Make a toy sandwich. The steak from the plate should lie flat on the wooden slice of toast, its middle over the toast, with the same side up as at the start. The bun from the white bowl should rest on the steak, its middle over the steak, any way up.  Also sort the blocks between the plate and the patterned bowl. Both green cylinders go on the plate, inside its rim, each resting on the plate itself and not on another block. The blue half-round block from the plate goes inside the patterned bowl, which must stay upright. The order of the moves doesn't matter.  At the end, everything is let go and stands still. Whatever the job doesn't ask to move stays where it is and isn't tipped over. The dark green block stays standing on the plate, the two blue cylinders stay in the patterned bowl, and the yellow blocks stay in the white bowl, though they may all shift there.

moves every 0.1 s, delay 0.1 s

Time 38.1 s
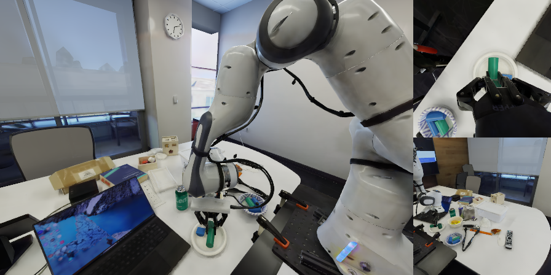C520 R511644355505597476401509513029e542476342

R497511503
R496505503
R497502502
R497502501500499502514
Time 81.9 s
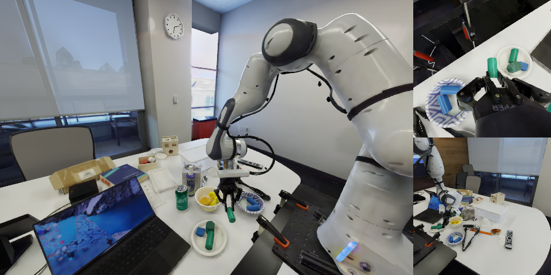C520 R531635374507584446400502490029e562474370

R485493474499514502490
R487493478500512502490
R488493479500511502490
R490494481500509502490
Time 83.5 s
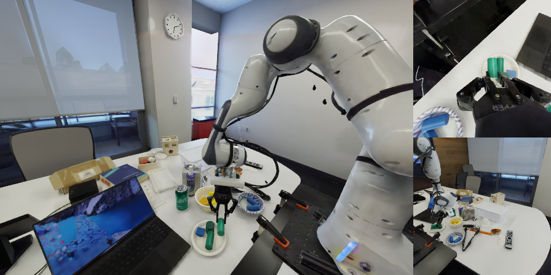C520 R521636361494582444401499510029e561474370

R501499496
R501499498
hold
hold
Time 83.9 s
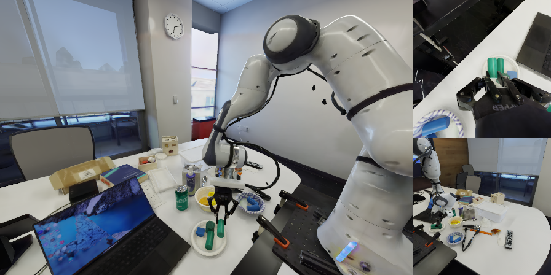C520 R521637360493582444401499511029e561474370

R500498500
R500498500
R500498500
R500498500
R500498500
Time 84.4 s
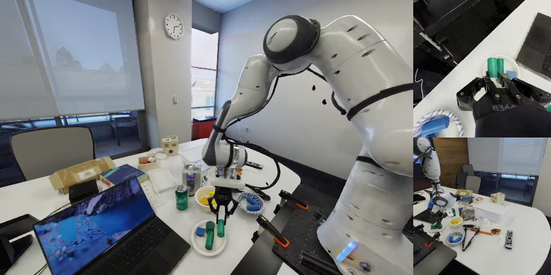C520 R521637360493582444401499511029e561474370

R501498501
hold
hold
hold
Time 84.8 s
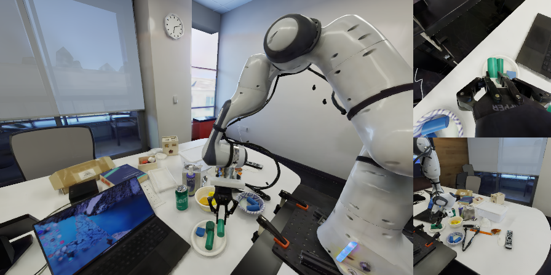C520 R521636360493582444401499511029e561474369

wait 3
R500509501
R499517501
R499525500
R498531500
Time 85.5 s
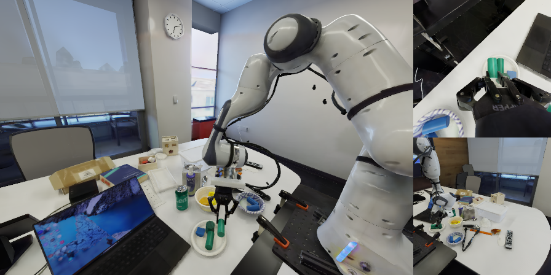C520 R522637360493583444401499511029e561474370

R497533500
R496532501
R494525501
R493518502
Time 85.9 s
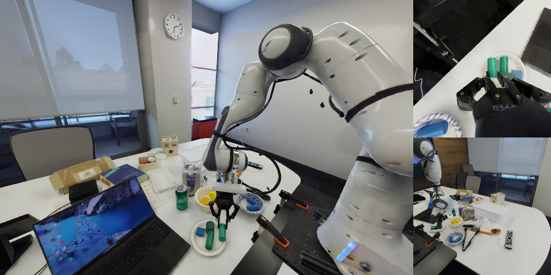C520 R523643359494583444401499510029e559479372

R493513503
R493510503
R493509503500501501514
R494509502500501501509
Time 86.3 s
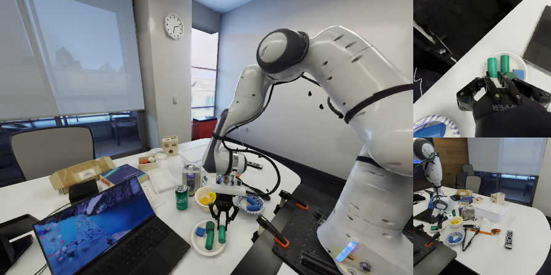C520 R523644360493583444401499510029e558481373

R495509501500501501509
R496507500
R498505499
R499502499
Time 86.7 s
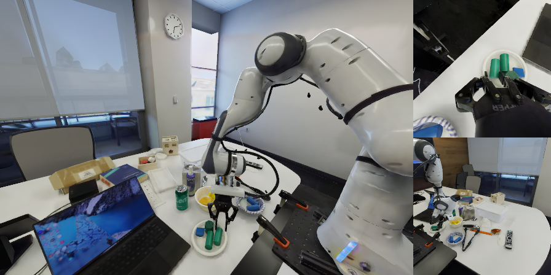C520 R522646360493583444401499511038e558482374

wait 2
R500497500
R500497500
R500497500
R503490504
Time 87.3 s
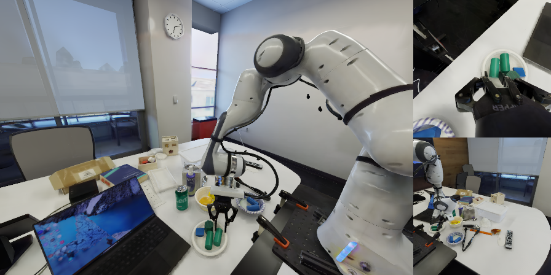C520 R521647360492583444401498511038e558483374

R506482509
R506474513
R506467516
R503467511500496499500
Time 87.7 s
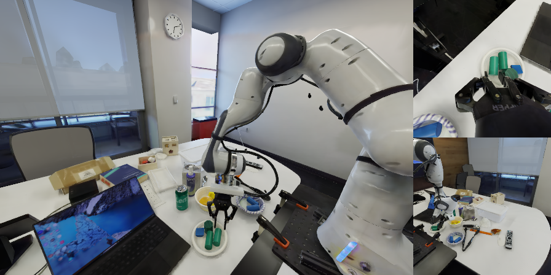C520 R520644364490583445401497513038e559481374

R499470507501493498500
R499477500505486497500
R499484496508481495500
R500489493510477495510
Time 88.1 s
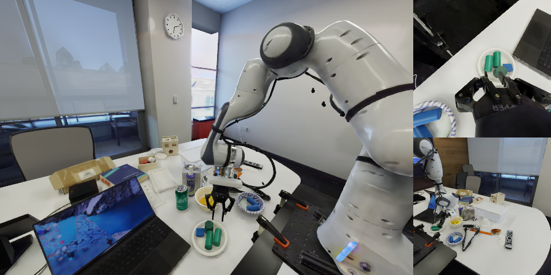C520 R518639366492584447400494506038e560477371

R499492493512476495510
R499494496513476496508
R500495499514476497500
R501495500514476498500
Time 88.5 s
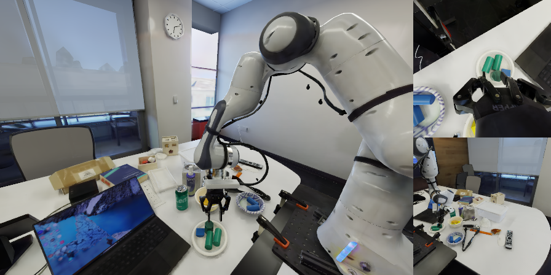C520 R515638364504589455402495482048e555475364

R502495501514476499500
R502494501514476500500
R501493501514475502500
R501493501514474503500
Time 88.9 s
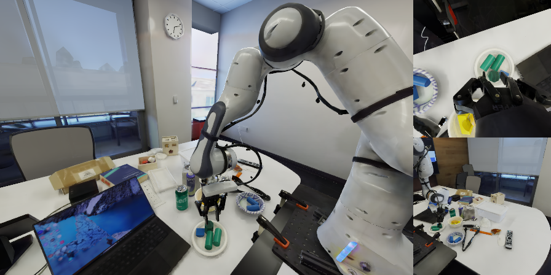C520 R512639363511595469410497457048e550474356

R501492500513474504500
R501492500512474504500
R500492501512474505500
R499492501512473506500
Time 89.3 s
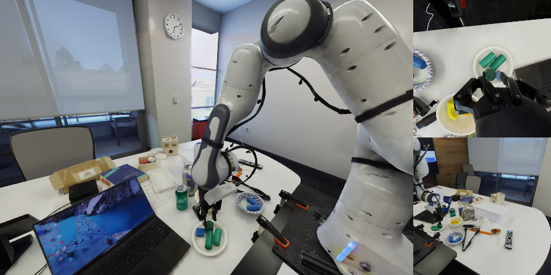C520 R509639362511598481421497438048e548473351

R499492501511473506500
R498492500510473507500
R498492500510473507500
R497492500509474508500
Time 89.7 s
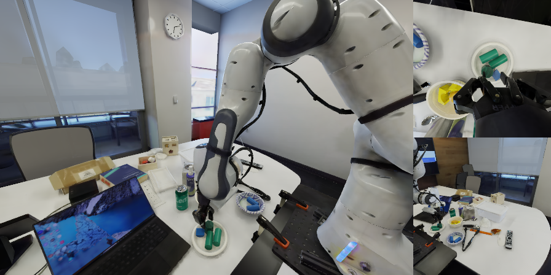C520 R506639362505600494442498419048e546473346

R497492500508474508500
R495494499507473509500
R495496499507474509500
R497497499505480506500
